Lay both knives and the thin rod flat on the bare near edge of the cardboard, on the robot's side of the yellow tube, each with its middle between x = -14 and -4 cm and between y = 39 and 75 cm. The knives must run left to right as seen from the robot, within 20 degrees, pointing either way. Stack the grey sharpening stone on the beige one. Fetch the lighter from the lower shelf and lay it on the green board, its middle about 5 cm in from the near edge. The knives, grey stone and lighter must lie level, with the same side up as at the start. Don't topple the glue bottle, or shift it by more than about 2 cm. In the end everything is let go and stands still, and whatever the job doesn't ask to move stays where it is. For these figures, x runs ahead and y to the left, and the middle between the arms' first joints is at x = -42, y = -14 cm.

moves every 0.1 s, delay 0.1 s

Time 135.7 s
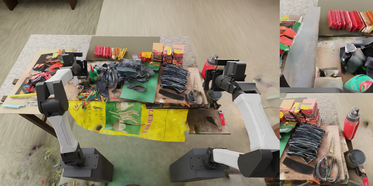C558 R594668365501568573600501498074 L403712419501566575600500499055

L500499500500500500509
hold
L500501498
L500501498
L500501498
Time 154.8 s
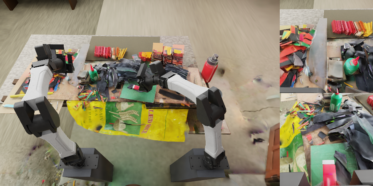C558 R501703382426563523529499596021 L394679398501566575600500498074

R474518503497495497490
R476519501497495498490
R479519498496495497490
R481519497496495497490
R482519497497496498490
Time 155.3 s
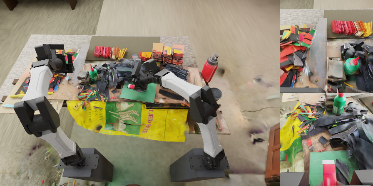C558 R494703385425564520525499597021 L394679398501566575600500498074

R483520496497496498490
R483520496497496498490
R482519498497496498490
R485518497497496498490
R488518496497497498490
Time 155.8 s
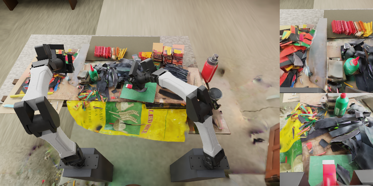C558 R490704386425564518523499597021 L394679398501566575600500498074

R491518494497497497490
R491518494497498498490
R491518495497498498490
R490518495497498498490
R492516495498498498490
